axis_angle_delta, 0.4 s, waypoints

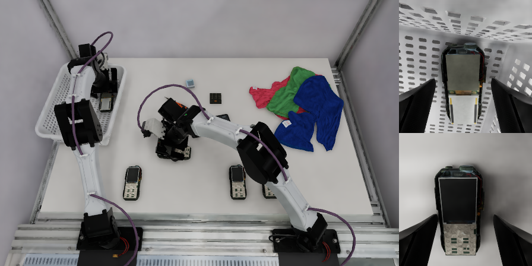R 314 121 17, 4 46 -89, 100 -7 1, 74. L 558 413 27, 42 4 -91, 9 -100 0, 74. Camera -171 11 964, 50 2 -86, 1 -100 -1

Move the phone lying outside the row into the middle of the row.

right position: -1.2 -0.2 0.2; rotation: -0.63 0.73 0.28 1.6; gripper: 7.4
left position: 0.1 -0.1 -0.1; rotation: 0.28 -0.26 0.93 0.1; gripper: 7.4
